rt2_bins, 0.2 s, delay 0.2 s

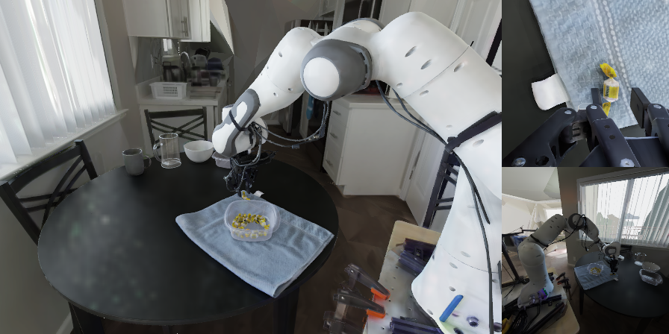R 658 -160 38, -6 -12 -99, 47 87 -13, 31. Camera 139 569 548, 51 -76 -41, -83 -56 2

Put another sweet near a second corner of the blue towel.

0 99 155 138 124 130 135 151
